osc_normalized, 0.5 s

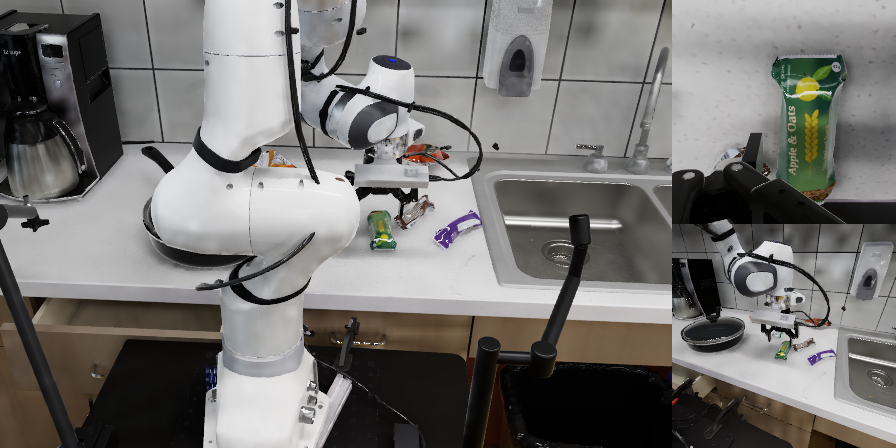R 465 -156 247, 15 3 -99, -9 100 1, 87. Camera -715 -143 950, 85 5 -52, 7 -100 1

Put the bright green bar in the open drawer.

[0.003, 0.003, 0.001, 0.000, 0.000, 0.000, -1.00]
